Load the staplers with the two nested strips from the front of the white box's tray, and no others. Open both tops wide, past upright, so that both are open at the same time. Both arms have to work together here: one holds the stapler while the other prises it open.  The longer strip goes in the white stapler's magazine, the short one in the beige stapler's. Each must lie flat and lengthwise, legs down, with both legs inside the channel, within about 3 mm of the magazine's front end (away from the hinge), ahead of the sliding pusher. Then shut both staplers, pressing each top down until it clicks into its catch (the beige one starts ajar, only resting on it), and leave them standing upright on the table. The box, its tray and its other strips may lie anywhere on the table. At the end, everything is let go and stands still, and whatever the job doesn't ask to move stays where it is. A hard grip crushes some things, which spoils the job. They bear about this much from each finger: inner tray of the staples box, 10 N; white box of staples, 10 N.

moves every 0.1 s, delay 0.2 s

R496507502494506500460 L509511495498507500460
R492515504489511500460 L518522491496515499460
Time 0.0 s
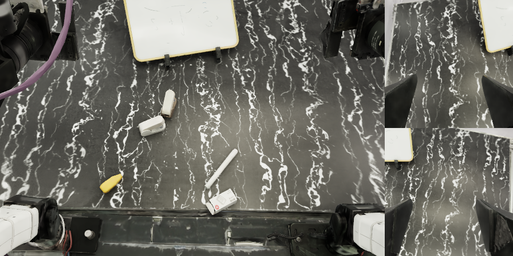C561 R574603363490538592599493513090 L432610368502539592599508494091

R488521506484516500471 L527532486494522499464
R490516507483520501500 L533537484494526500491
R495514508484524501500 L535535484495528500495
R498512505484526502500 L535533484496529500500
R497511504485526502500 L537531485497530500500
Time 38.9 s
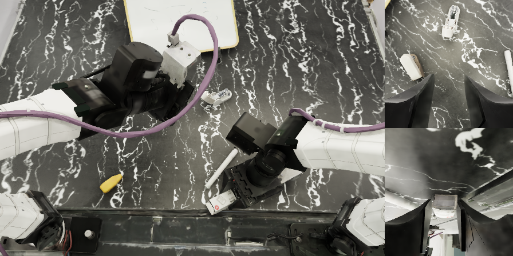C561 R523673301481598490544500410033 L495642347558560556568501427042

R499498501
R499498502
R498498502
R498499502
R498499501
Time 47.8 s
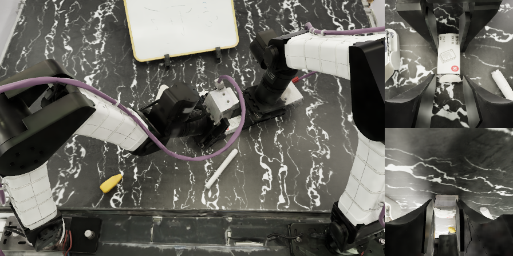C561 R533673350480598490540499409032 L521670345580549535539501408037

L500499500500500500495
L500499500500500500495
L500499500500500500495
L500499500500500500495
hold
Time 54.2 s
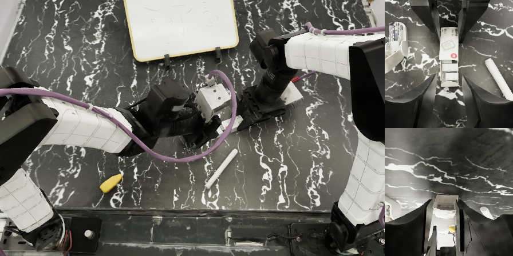C561 R533673350480597490540499409032 L516663343579549536541500409035

hold
hold
hold
L500501499500500500465
L500501499500500500465
L500501499500500500477
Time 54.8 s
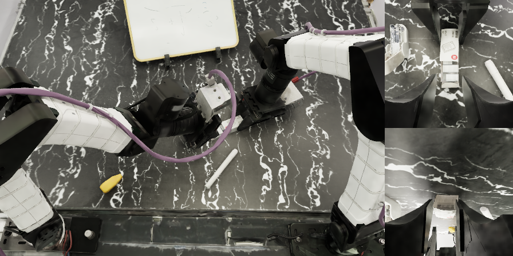C561 R533673350480597490540499409032 L516663343580548536541501409029

hold
L499501499
L499501499
L501504499
L502506500
L503508500
L504509501500498500500
L503505502
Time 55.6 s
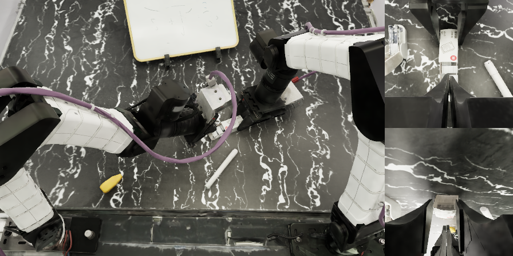C561 R533673350480597490540499409032 L517664343580548536541501409000

L502503502
L500502502
L499502502
L498505501
L497506500
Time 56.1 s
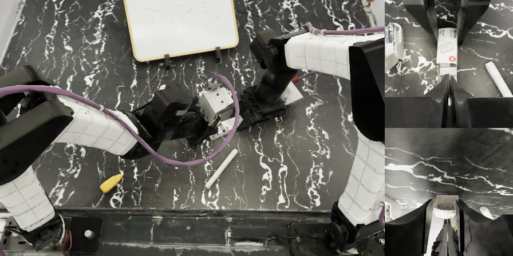C561 R533673350480597490540499409032 L518666343580548537542501409000

L495506498
L493506497
L491506496
L491505496
L491503497
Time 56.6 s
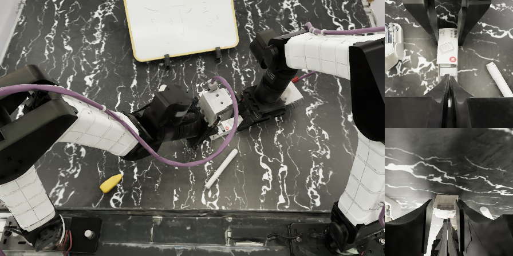C561 R533673350480597490540499409032 L518667343580548537542501409000

L489504496
L489504496
L488505496
L489504496
L489504496
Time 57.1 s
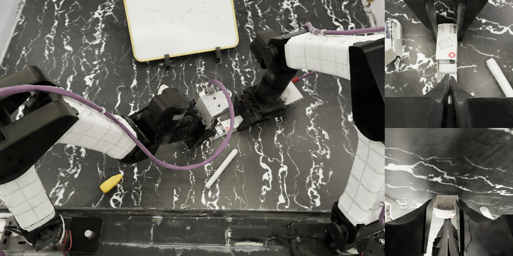C561 R533673350480597490540499409032 L517668342580547537542501409000

L488503496
L486503495
L485504494
L485504493
L485505493498500503500
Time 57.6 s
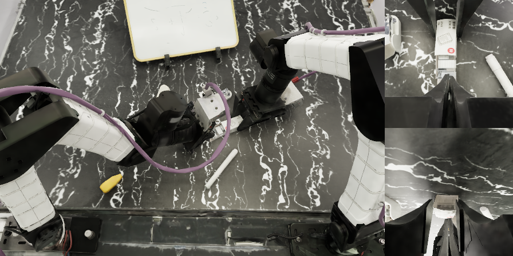C561 R533673350480597490540499409032 L516668341580546538542501409000

L484506493498500503500
L485504494498500503500
L485501494498500503500
L486499495498500502500
L487496496
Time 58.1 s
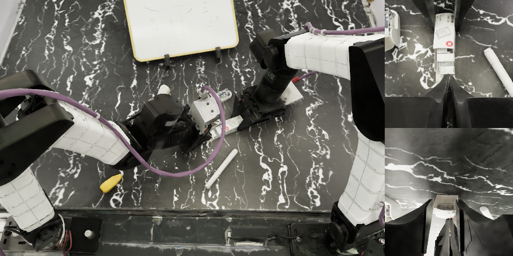C561 R533673350480597490540499409032 L514668340580546538542501409000

L489489498
L491484499
L492486499
L494490499
L495496500
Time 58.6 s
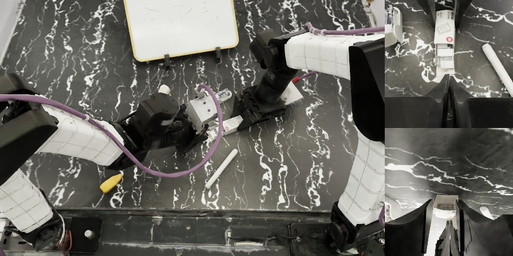C561 R533673350480597490540499409032 L511666338580547538542501409000

L495497501
L496495502
L497495502
L498494502
L500495501
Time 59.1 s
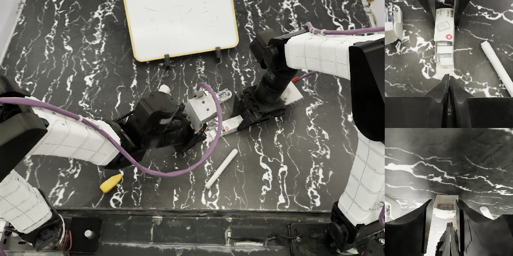C561 R533673350480597490540499409032 L510666338579549537542501409000

L501496501
L501498501
hold
hold
hold
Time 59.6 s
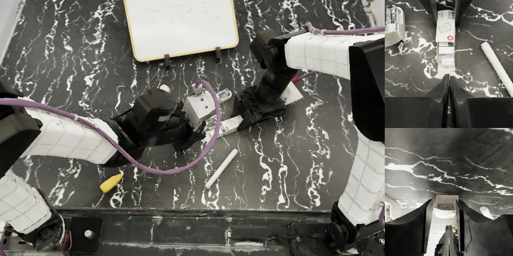C561 R532673350480597490540499409032 L510664338579548537542500409000

R500501500500500500518 L500500501500500500540
R500500500500500500518 L500500501500500500540
R500501500500500500514 L500500501500500500537
L500500500500500500507
hold
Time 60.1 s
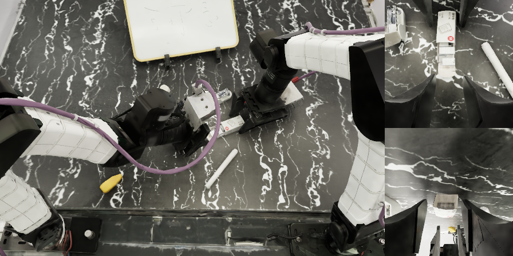C561 R532673350480597490540499409048 L510664338579548537542500409037

hold
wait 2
R500487500 L490498507499493502500
R500474500 L480495515498486503500
R501461500 L471493523497480504500
R502453497 L467492528497475505500
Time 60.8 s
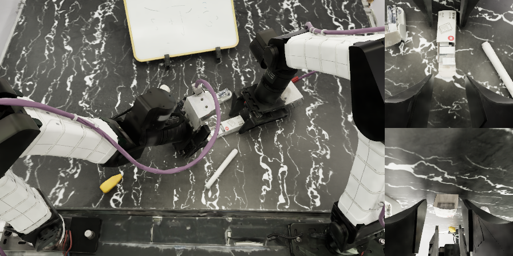C561 R532672350480597490540499409049 L509664339579549537543501410044

R517457493500501498500 L466495527496475505500
R532466489499501496500 L466499523494475505500
R537478487498501495500 L470502518494479505500
R544485488498502494500 L472501517494479504500
R546490488499501493500 L473500517495480504500
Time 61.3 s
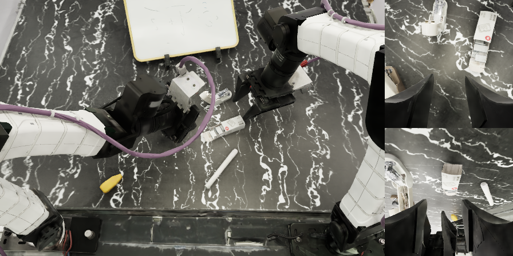C561 R535658352479598494539503408049 L500660348566552554562502422044

R546492486499500493500 L474499517495480503500
R550494485499500492500 L472498518496480503500
R551495483498500492500 L472498518496479503500
R548497483498499492500 L472498516496480503500
R549496482498499492500 L472497517495479502500
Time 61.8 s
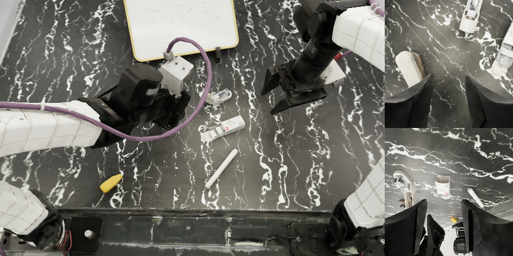C561 R549653352483599498535504406049 L493659354554557562575501434044

R548496482498499492500 L472497517495480502500
R545497482498499493500 L473497516496480502500
R533499483497498494500 L479500510497484502500
R527501483496498495500 L485503504497489502500
R523501484496498495500 L490505501497493502500
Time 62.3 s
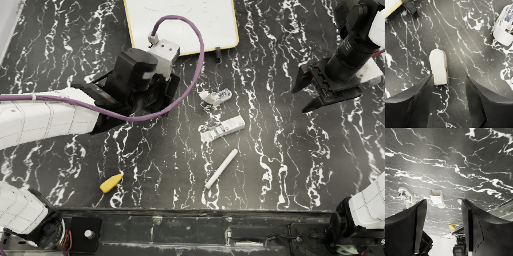C561 R568650351491600502530505405049 L485656362539561570587501451044

R522500485497498495500 L492504501498494501500
R521499486497499496500 L494503502499495501500
R518499487498499496500 L494503502500495501500
R515499488497499497500 L495503502500496501500
R514499488498499497500 L497502501500497501500
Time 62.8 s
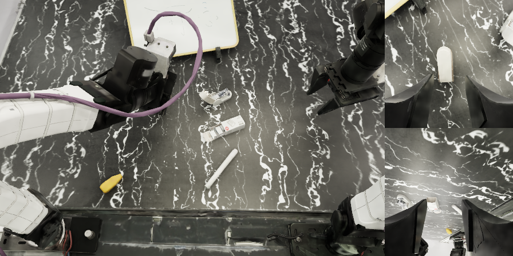C561 R576649350494600501530503405049 L483656362534562570590501455044

R513499489498499497500 L498503500
R513499490498499497500 L499503500
R511499490498499497500 L500503499
R508499490498499497500 L501503499
R506499491498499497500 L501503499
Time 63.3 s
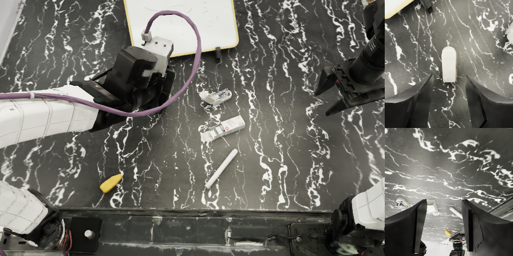C561 R579649349495600501530503405049 L481656363531562572591502459044

R504499491498499498500 L501502499
R504499491498499498500
R503499491498499498500
R504499491
R503500492
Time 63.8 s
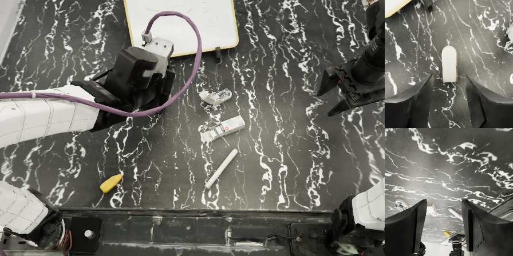C561 R581649349496600501530502405049 L481657363531563572591502459044

R502501494
R501503495
R500503496
R500503497
R500502499
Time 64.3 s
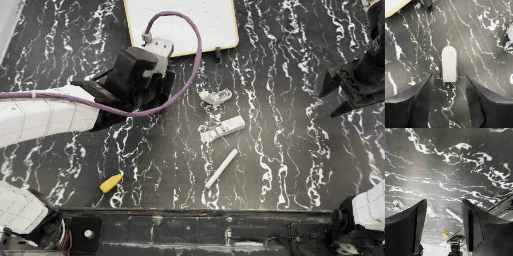C561 R581648347498600500531501405049 L481657363531563572591502459044

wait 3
L502508505499500499500
L503515509
L504515509
L505512512
L506505514503499497500
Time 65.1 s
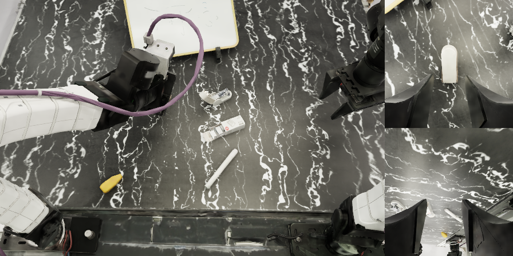C561 R581648346498600499531500405049 L481660363530565570591502459044

L507504515503499497500
L506502513503499497500
L506499513503500497500
L505497513504500497500
L505499513503500497500
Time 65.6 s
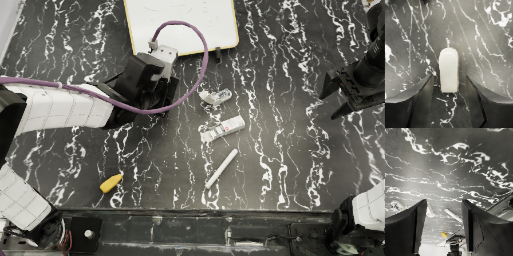C561 R581648346498600499531500405049 L482666365529566569591503459044

L505501513503500497500
L506501512503500497500
L505499511503500497500
L505496510503500497500
L504493509503500497500
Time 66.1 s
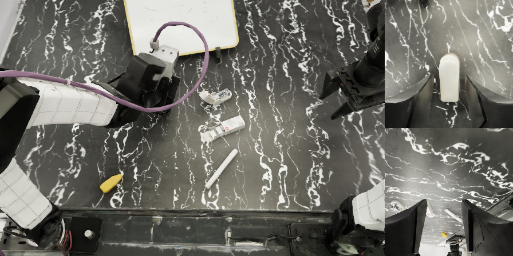C561 R581648346498600499531500405049 L483668367529566570592502460044

L504493508503500498500
L503494507503500498500
L503495506502500498500
L502496505
L501497504
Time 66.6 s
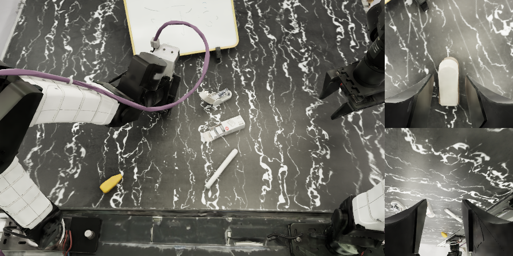C561 R581648346498600499531500405049 L484668368530565570592502460044

L501498502
hold
hold
hold
hold
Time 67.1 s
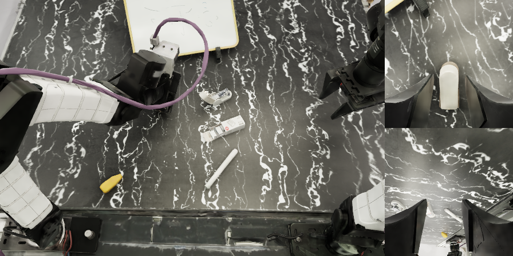C561 R581648346498600500531500405049 L484667370530563571592501460044

hold
L500501499500500500495
L500501499500500500495
L500501499500500500495
L500501499500500500490
L500501499500500500495
L500501499500500500490
L499501499500500500490
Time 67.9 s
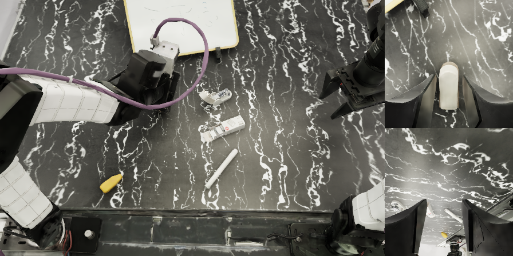C561 R581648346498600500531500405049 L484667370531563571592501460036

L499501499500500500495
L499501499500500501490
L499502498500500501490
L499502498500500501495
L499502498500500501490
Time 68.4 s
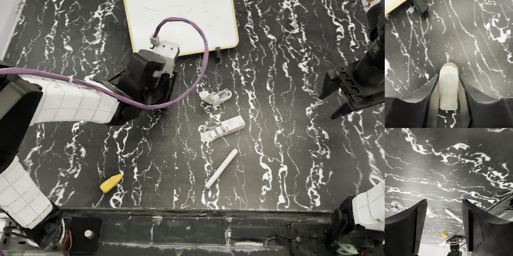C561 R581648346498600500531500405049 L484667370531563572592501460023

L498502499499500501495
L498502499499500501495
L499502499499500500495
L500502498499501500505
L499502498
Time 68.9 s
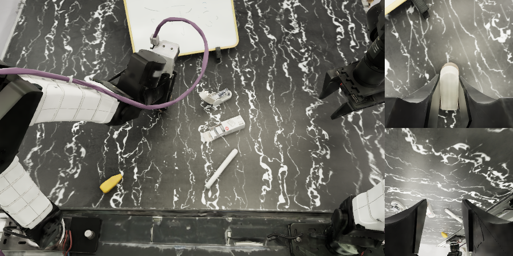C561 R581648346498600500531500405049 L484667370531563572592501460022

L499502498
L499502498
L499502498
L499502498
L499502498
L499502498
L499502498
L499502498
L499502498
L499502498
L499502498
L499502498
L499502498
L499502498
L499486498
L499471498
L499469499
L502453504
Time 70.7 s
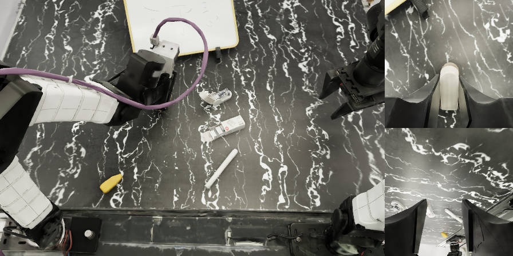C561 R581648346498600499531500405049 L484667369531564571591500459022

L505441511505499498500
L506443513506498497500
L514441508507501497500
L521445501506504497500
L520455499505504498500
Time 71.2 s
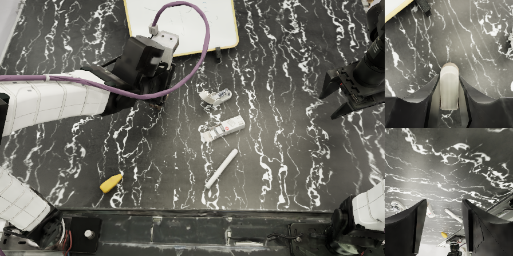C561 R581648346498600499531500405049 L483657367530567567591501458022

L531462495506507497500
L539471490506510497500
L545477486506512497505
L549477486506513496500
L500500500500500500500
